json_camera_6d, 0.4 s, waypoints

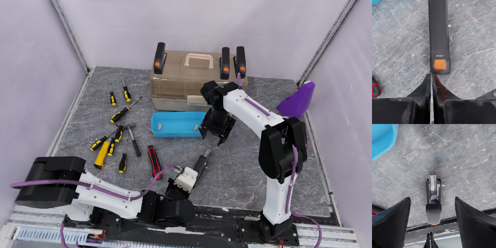R 103 58 864, 3 50 87, 87 41 -27, 60. L -2 213 790, 42 -44 80, 87 45 -21, 0. Camera 854, 1 -55 -83
{"right": {"position": [0.103, 0.058, 0.864], "rotation": [0.490, -0.762, 0.424, 0.871, 0.413, -0.266], "gripper": 0.060}, "left": {"position": [-0.002, 0.213, 0.790], "rotation": [0.273, -0.777, -0.568, 0.866, 0.455, -0.206], "gripper": 0.000}}

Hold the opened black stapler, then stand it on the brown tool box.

{"right": {"position": [0.103, 0.058, 0.864], "rotation": [0.490, -0.762, 0.424, 0.871, 0.413, -0.266], "gripper": 0.060}, "left": {"position": [0.008, 0.204, 0.775], "rotation": [0.210, -0.784, -0.584, 0.874, 0.418, -0.248], "gripper": 0.000}}
